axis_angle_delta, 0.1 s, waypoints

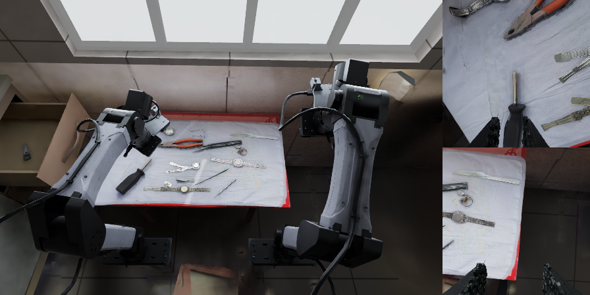R 272 -270 314, 44 2 -90, 3 -100 0, 43. L 303 208 169, 34 8 -94, -52 -81 -26, 20. Camera -117 -25 856, 51 -1 -86, 0 -100 1

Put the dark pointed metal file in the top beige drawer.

right position: 0.0 0.0 -0.1; rotation: -0.14 0.05 -0.99 0.5; gripper: 4.4
left position: -1.5 -10.7 -3.9; rotation: -0.48 0.24 -0.85 14.5; gripper: 2.3
